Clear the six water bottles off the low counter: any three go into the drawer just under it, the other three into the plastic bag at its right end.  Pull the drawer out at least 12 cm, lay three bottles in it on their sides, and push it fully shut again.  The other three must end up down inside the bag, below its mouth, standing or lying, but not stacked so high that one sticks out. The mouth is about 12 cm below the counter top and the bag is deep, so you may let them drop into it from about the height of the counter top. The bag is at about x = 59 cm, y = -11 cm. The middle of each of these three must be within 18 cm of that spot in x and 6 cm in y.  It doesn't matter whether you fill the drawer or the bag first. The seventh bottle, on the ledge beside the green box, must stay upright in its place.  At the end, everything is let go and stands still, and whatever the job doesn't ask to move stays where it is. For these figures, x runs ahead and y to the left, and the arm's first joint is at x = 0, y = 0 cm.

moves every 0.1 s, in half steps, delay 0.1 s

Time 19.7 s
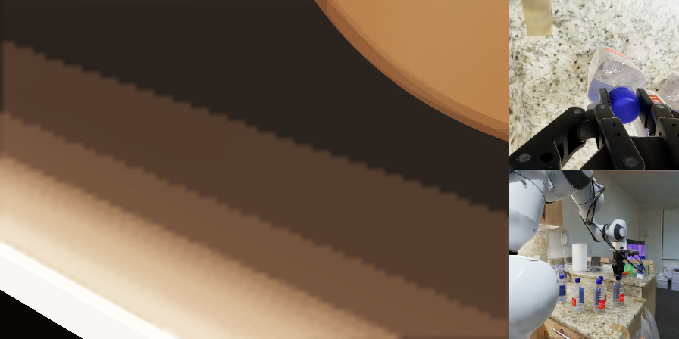C539 R462641508499600500586501449031e564541453

R544440569
R545454577
R549468583
R548476584
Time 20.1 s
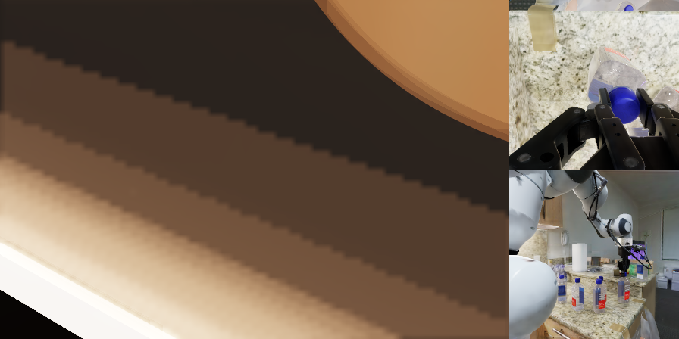C539 R468635518498600499586502449031e567539455

R550478585
R534478561
R530478566
R528478571
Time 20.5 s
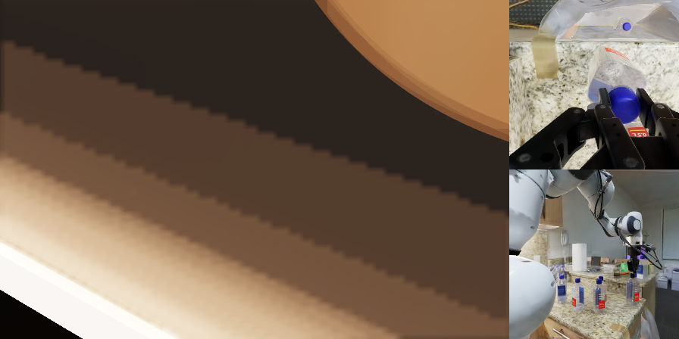C539 R475635528498600499586502449031e569539458

R527476573
R514478587
R502482595
R483500593
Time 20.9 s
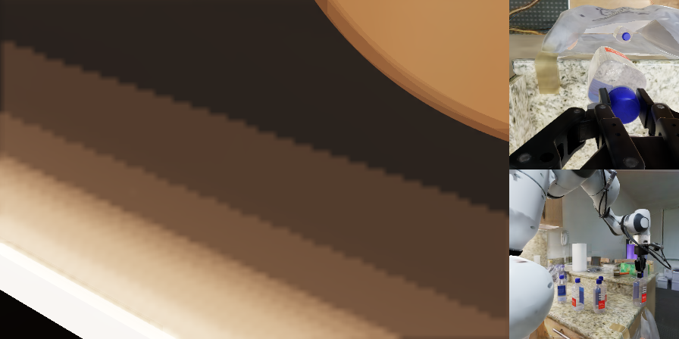C539 R480633538497600499586502449031e568540461

R470516587
R468546567502500495490
R470570548502500495490
R474568534502500495490
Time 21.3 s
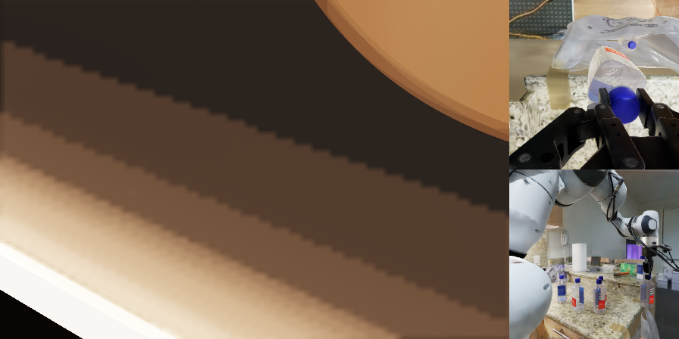C539 R479637546497600499586502449031e565544465

R476572529
R478574525
R481580522
R485556520
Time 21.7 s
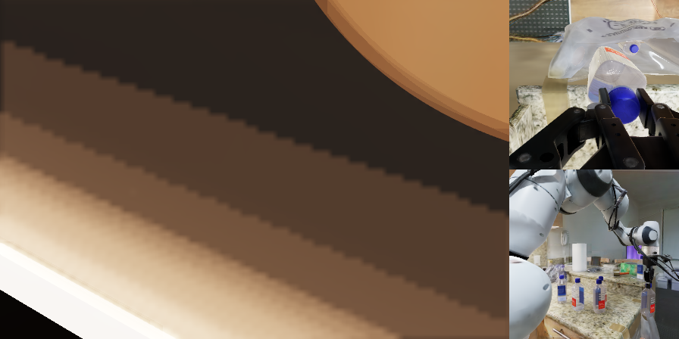C539 R477651547499600498586500449031e559549468

R488558517
R489554515
R489552515
R490550513
